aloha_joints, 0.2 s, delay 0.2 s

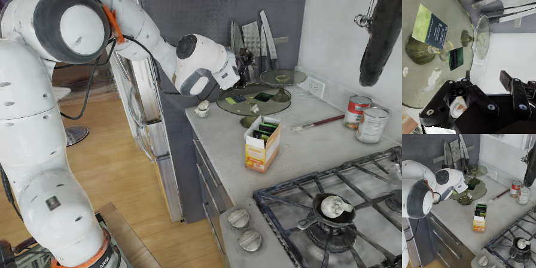R joints 2 9 10 -126 31 197 63, 727 69 241, 87 4 -49, 49 2 87, 58. Camera 38 -491 576, 50 67 -55, 75 -65 -10
[0.032, 0.149, 0.181, -2.191, 0.537, 3.443, 1.102, 0.67]

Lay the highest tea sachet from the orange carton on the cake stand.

[0.056, 0.125, 0.160, -2.197, 0.556, 3.415, 1.086, 1.00]
